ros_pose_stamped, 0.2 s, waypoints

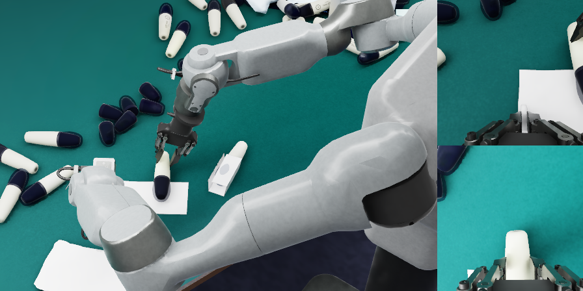R 583 23 34, 28 20 -94, -76 -55 -35, 30. L 592 160 14, 34 -48 -81, -81 -59 0, 9. Camera -189 830 1262, 42 -55 -73, -80 -60 0
right_pose: {position: {x: 0.5832, y: 0.0226, z: 0.0336}, orientation: {x: -0.878, y: 0.445, z: -0.083, w: 0.157}}
right_gripper: {position: 0.0297}
left_pose: {position: {x: 0.5918, y: 0.1603, z: 0.0138}, orientation: {x: 0.847, y: -0.430, z: 0.276, w: 0.143}}
left_gripper: {position: 0.0086}

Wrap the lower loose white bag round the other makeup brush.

right_pose: {position: {x: 0.5804, y: 0.0230, z: 0.0196}, orientation: {x: -0.881, y: 0.440, z: -0.079, w: 0.154}}
right_gripper: {position: 0.0000}
left_pose: {position: {x: 0.5920, y: 0.1609, z: 0.0131}, orientation: {x: 0.850, y: -0.425, z: 0.277, w: 0.142}}
left_gripper: {position: 0.0000}
